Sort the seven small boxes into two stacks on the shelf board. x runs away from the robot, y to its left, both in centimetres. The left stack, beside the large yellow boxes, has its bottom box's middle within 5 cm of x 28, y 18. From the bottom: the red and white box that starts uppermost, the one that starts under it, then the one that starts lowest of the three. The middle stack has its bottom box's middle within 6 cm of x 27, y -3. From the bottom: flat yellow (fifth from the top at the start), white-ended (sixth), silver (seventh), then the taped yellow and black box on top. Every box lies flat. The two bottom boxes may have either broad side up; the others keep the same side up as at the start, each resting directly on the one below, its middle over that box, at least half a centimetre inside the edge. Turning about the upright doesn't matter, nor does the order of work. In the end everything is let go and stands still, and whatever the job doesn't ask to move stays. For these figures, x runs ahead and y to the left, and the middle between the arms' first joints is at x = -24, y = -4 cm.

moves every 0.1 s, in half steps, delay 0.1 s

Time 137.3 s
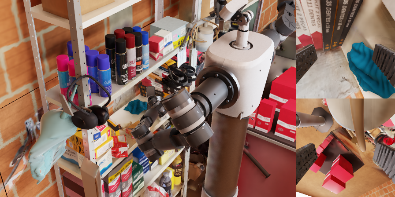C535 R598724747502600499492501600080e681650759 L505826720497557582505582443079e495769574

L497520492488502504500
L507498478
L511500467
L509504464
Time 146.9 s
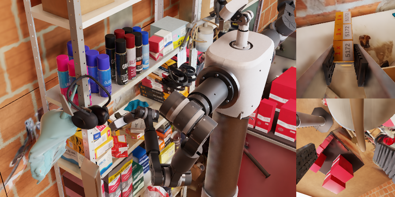C535 R598724747502600499492501600080e681650759 L458824655455571554577500563023e516796537

L500498500500500500486
hold
hold
L503476498506492508490
L505450494511486519490
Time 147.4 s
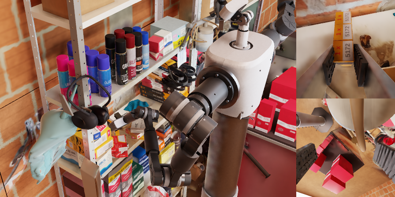C535 R598724747502600499492501600080e681650759 L457821654451569554575502566023e516796535

L517450490505502538490
L525456487500520554490e488510435
L527470483493528562490e470506423
L523484477485528562490
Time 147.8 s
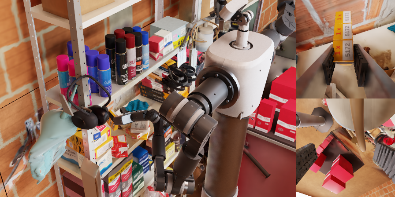C535 R598724747502600499492501600080e681650759 L462809653436546561576528558023e516798526

L524494478481530560490
L528500480480534558490
L532506480482540557490
L531510478484542556490
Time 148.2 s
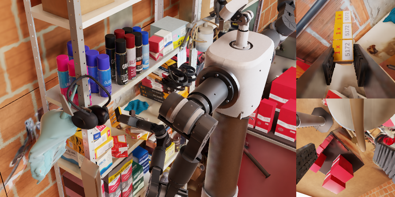C535 R598724747502600499492501600080e681650759 L469807650439525575567567532023e507796511

L533514477485542555490
L534518478487544554490
L536522479490546554490
L536522479492548555490
